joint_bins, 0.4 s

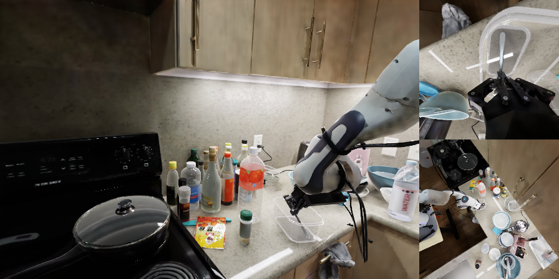R joints -11 42 -1 -109 4 171 0, 690 -147 54, 33 -8 -94, 23 97 0, 8. Camera 172 475 490, 89 -42 -20, -42 -91 2

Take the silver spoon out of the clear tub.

130 107 125 148 126 55 131 0
